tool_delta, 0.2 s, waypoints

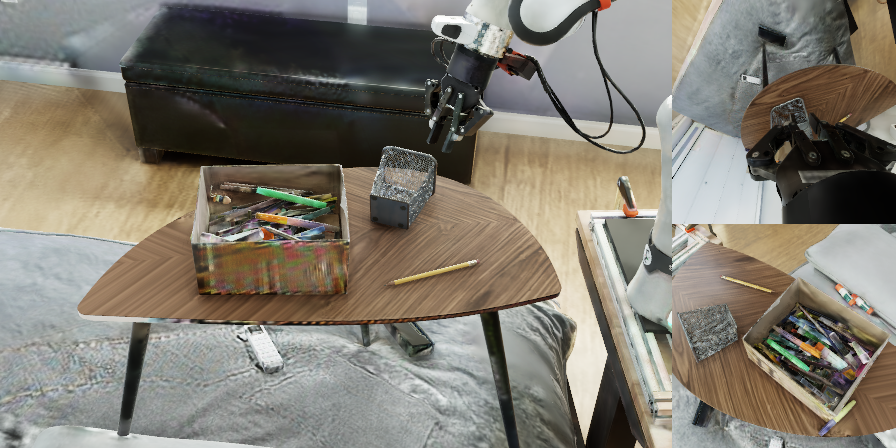R 191 858 1273, -32 91 -27, 66 1 -75, 31. Camera 960, 1 63 77, 100 -1 0

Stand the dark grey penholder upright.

R503504512493487489499
